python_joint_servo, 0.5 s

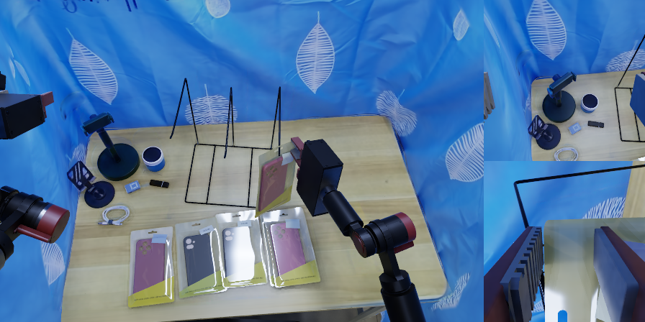R joints 116 -87 -110 -98 10 49 101, 539 -125 276, 89 34 -32, -34 2 -94, 25. L joints -145 -92 113 -139 2 142 -21, 465 373 516, 79 0 -61, 0 -100 0, 70. Camera 62 -16 1005, 51 2 -86, 4 -100 0
right.servo_j([2.021, -1.515, -1.915, -1.705, 0.168, 0.860, 1.766])
right.gripper.move(0.025)
left.servo_j([-2.529, -1.611, 1.971, -2.427, 0.028, 2.485, -0.371])
left.gripper.move(0.070)

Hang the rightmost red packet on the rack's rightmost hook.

right.servo_j([2.038, -1.561, -1.915, -1.596, 0.028, 0.721, 1.807])
right.gripper.move(0.000)
